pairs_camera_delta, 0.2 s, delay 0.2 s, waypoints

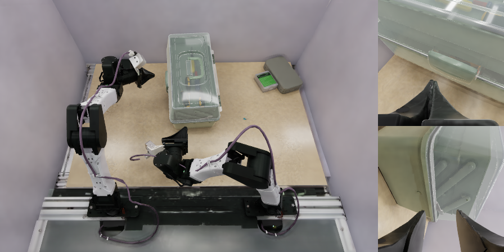R -23 27 939, -3 -78 62, 0 -62 -78, 38. L -163 -227 1017, 83 -38 41, 52 79 -32, 0. Camera 972, 0 -48 -88

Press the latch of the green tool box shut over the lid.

done
